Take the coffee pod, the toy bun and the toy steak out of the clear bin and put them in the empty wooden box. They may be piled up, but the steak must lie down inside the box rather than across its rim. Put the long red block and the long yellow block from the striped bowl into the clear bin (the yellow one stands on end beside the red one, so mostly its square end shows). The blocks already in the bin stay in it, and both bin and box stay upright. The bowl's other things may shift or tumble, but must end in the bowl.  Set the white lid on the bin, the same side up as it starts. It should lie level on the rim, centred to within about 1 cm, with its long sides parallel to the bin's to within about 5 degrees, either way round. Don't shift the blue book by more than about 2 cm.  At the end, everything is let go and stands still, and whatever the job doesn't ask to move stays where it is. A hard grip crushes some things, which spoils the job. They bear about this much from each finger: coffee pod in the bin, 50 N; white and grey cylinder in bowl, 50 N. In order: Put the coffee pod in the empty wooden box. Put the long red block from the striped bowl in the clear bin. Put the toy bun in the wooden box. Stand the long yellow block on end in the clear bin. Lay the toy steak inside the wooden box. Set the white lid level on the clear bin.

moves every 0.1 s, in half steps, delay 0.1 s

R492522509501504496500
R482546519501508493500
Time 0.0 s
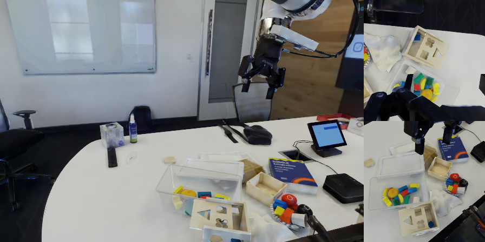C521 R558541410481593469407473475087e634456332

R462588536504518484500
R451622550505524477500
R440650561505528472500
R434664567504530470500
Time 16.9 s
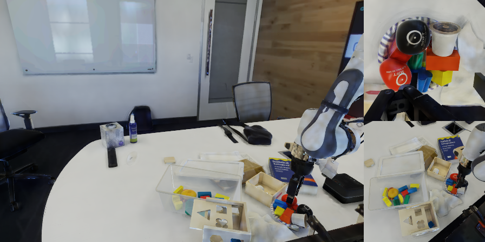C521 R609641417491599490435486425076e640476384

R497518497
R499510501
R500506503
R500504503
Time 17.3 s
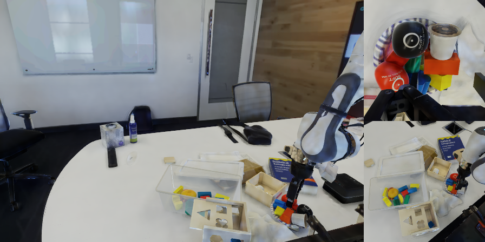C521 R608643416491599489436486425076e639477386

R500504503
hold
hold
hold
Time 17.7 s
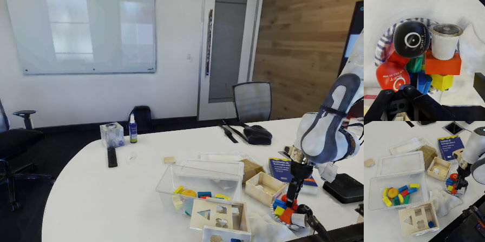C521 R609644416492599490436487425076e638478386

hold
hold
hold
hold
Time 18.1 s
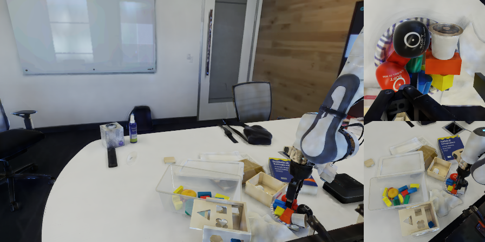C521 R608644416492599490435487425076e638478386

hold
R499518496499504501500
R496538490499508501500
R494554489499506501500
R491562489
R491548494
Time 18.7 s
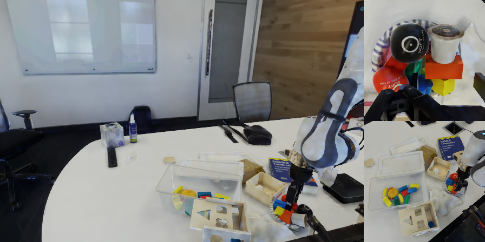C521 R608648415491599490433487427076e637481389

R494530500
R497514503
R501504504
R500508503
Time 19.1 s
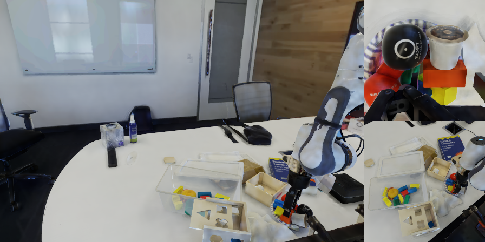C521 R607653414491599489433486427076e635485393

R497516500
R497524497
R496530496
R497524497
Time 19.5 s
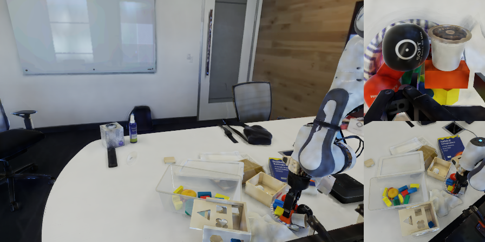C521 R608654415491599490433486427076e634486394

R497518500
R499510501
hold
hold
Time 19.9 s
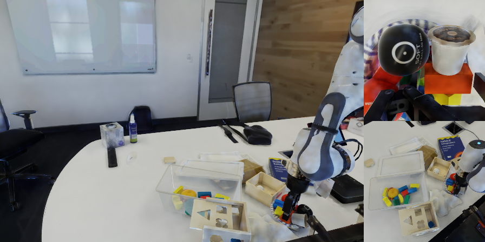C521 R607657414491599490433486427076e633489396

hold
R499500499501502499460
R499500499501502499460
R499500499500502500460
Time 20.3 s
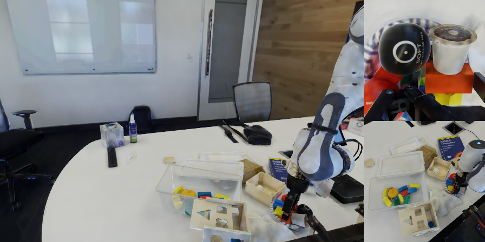C521 R607657415491599490433487427069e633489396

R500500497500500500460
R501500496500500500460
R501500496500500500460
R501500496500500500460
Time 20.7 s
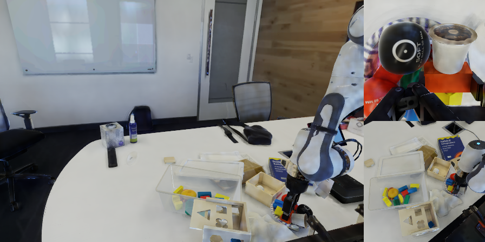C521 R607657415491599490433487427059e632489396

hold
hold
hold
hold
hold
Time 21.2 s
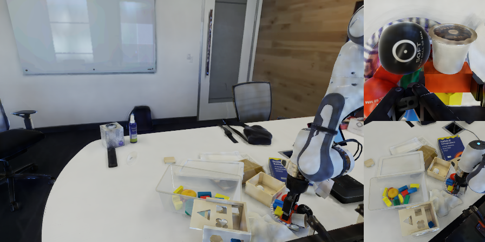C521 R607657415491599491433487427059e632489396

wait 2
R499488499
R499478499
R497462500
R494446503
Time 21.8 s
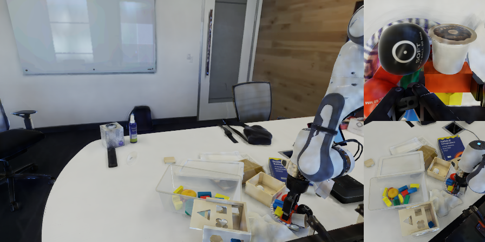C521 R607657414491599491432487428059e632489396

R496430507
R500418508
R503390511499510496490
R506368511499518493490
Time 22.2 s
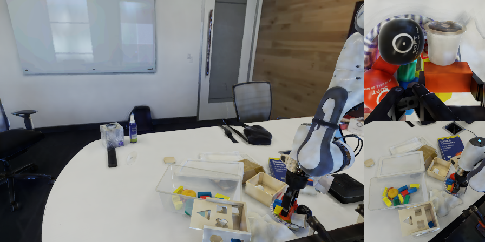C521 R605651415491599490432487427059e633484391

R475346514501540484490
R446332518504556479490
R400352519504564476490
R362378521505564474490
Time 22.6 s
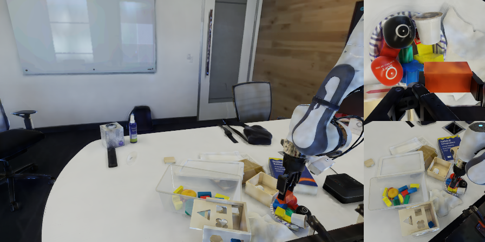C521 R600634418494599492419490442059e631472378

R338418526504560476490
R329450540503558477490
R331478553501554479490
R334496561501550479490
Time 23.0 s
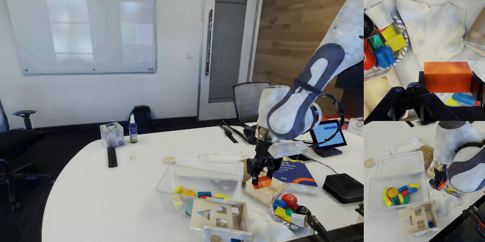C521 R574621418502600494405500468059e620467367

R334518567501552479490
R332536568501554476490
R356572564503566472490
R380604559504576467490
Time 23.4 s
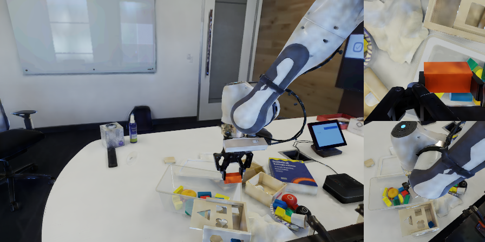C521 R548622422508599492400507495059e607474372

R438628543504558473490
R485638533504536479490
R520636522503518486490
R531626519504510493490
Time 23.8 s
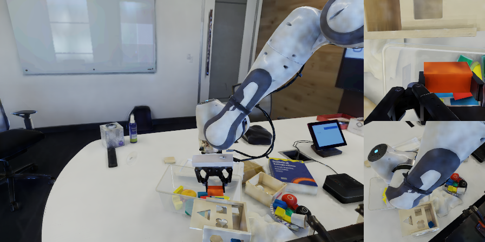C521 R538640423516598488404518521059e592489379

R526602522507504496490
R519582521507502496490
R506546523506500497490
R497520525506500497490
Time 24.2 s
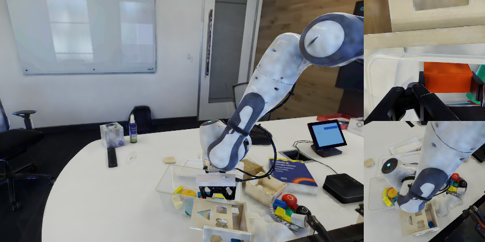C521 R544657422518598487405520524059e588499383

R493502527506500497490
R493494527506500497490
R496500524506500497490
R500510523506500497490
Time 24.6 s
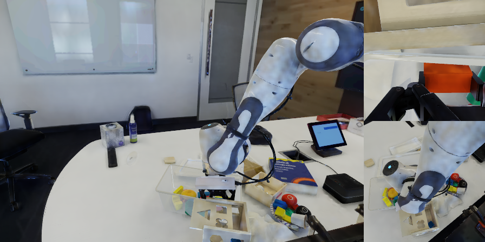C521 R543659422517598487405520524059e587502384

R503520517
R506528514
R503524514
R500516514
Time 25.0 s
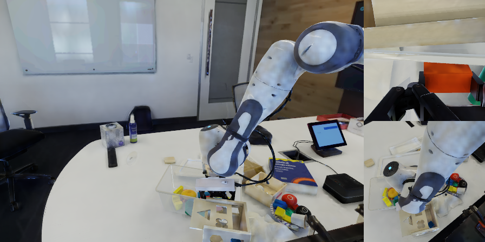C521 R544661423518598488405520524059e587503385

R499506516
R497500517
R497498517
R499498513
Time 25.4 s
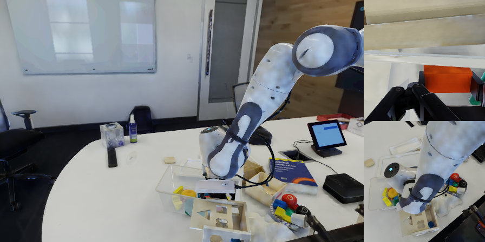C521 R544662423518598489405520524059e586505385

R500500508
hold
hold
hold
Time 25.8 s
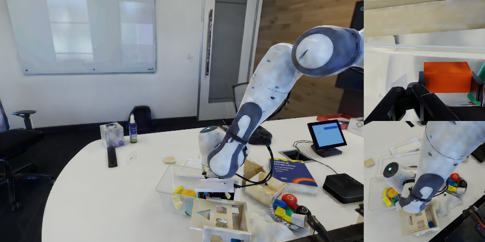C521 R543662425518598490405520524059e586505385

hold
hold
hold
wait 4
R501498499500500500514
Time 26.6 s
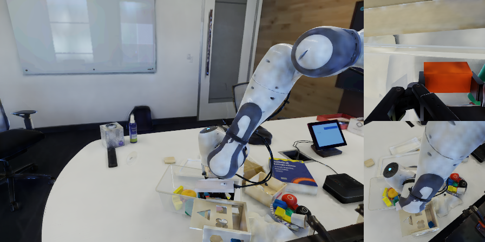C521 R544662425519598490405521524059e586505385

R501500499500500500511
R501500499500500500511
R501500499500500500506
hold
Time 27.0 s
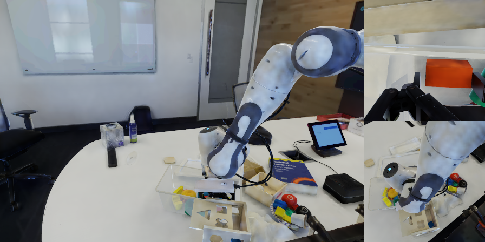C521 R544662425519598490405521524070e586505385

hold
R501478496
R500454494
R493412499
R484374502500500503500
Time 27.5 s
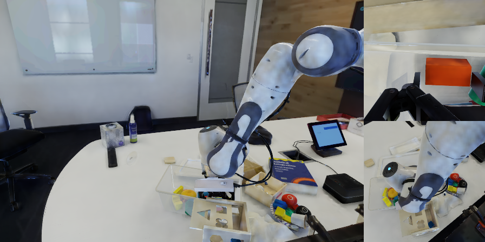C521 R543661425519598490405521524070e587504385

R451378527504498510500
R420396550506496517500
R395438570506496520508
R379476586503496520508
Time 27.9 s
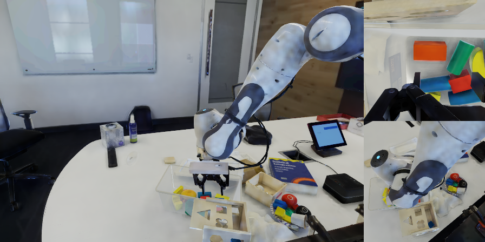C521 R537646431516599494405517524070e589496382

R379518586502494518507
R379552583502494521500
R406576559500494520500
R433586538499494518500
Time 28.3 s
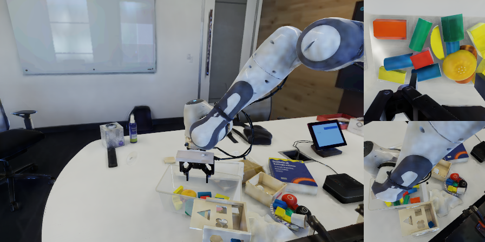C521 R521643445508600500403508523078e587503385

R452568520499496516500
R465542510499498513500
R470518505497498511500
R473504502497498511500
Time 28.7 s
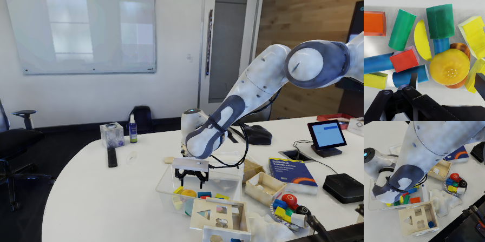C521 R517652448505600501403504522078e584513388

R476500502497498509500
R479502499497498509500
R484512499497498506500
R490524499
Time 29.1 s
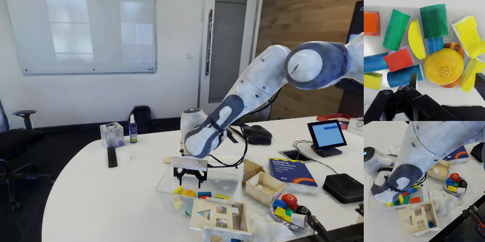C521 R514651448502600500402502522078e584513388

R493532499
R496536499
R496528501
R496516501
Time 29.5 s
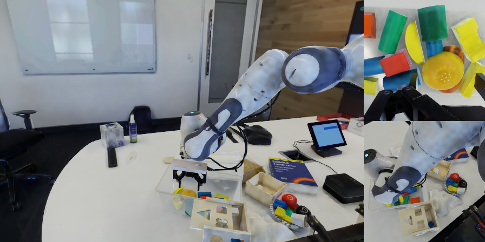C521 R514655448501600499402501521078e584516388

R496508501
R496502501
hold
hold
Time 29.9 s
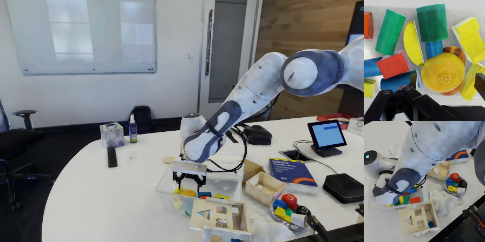C521 R514657448501600499402501522078e583517389

hold
hold
R500512500
R500524500501502501500
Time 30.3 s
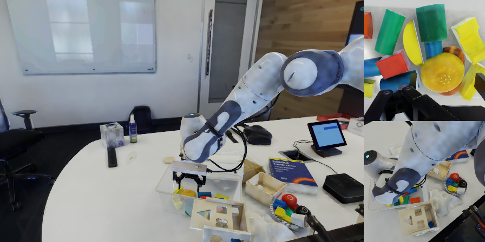C521 R513657448501600499402501521078e583518389

R500528500
R501530501
R501526504
R501522504
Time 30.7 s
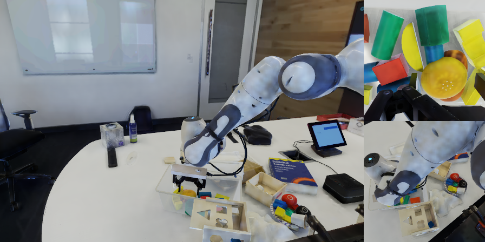C521 R513660447500600499402500522078e583520389

R500520506
R500520506
R500520506
R503520506
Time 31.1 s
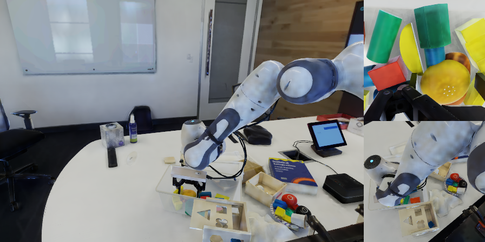C521 R513663448499600499402500522078e583522389

R501516504
R503516503
R503516500
R503516500
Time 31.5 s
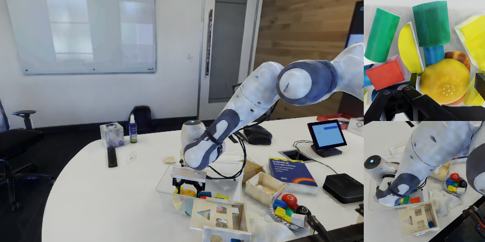C521 R513664448499600499403499522078e582523389

R503516500
R503516500
R503516500
R503516500
R504504501
R506494500
R507494501500494497500
R507494501500486497500
R507496501500486497500
R507498501500490497500
R507502501
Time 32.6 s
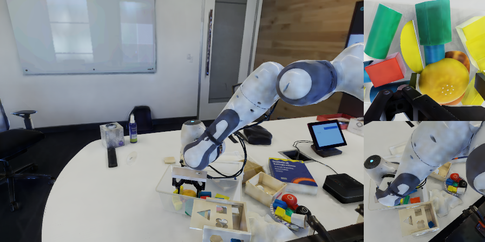C521 R513664448499600500402499517078e582523389

R507508501
R507512501
R507516501
R506514503
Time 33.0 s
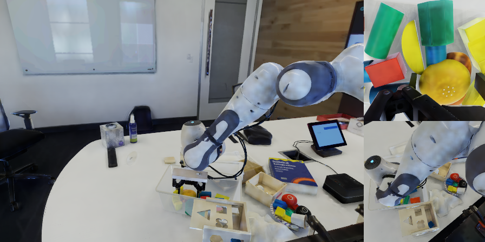C521 R513665448499600499401500516078e582524389

R506508503
R504504504
R503500506
R503498506
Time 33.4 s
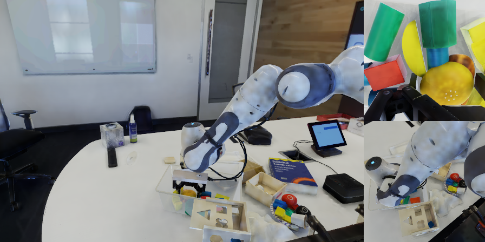C521 R513666448500600499401500516078e582525390

R504498504
R506500503
R506500503
R506500503
R504500501
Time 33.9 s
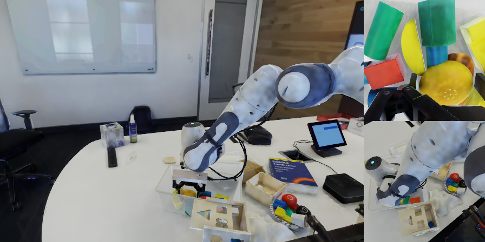C521 R513666448500600499401500516078e582525390

R504500501
hold
R503500500501500499460
R503500500501500499460
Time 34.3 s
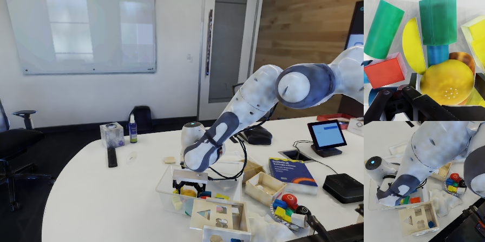C521 R514666448500600499401500516077e582525390

R501500499500500500460
R501502499500502500460
R501502499500502500460
R501502499500502500460
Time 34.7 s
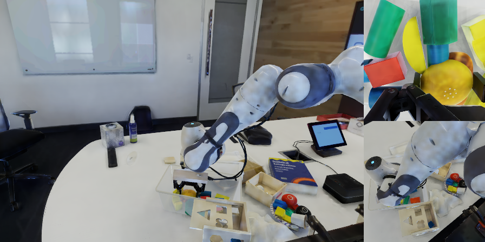C521 R514666449500600500401500515070e582525390

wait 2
R506478494
R510454490
R510408490
R510364490
R517324489499506499490
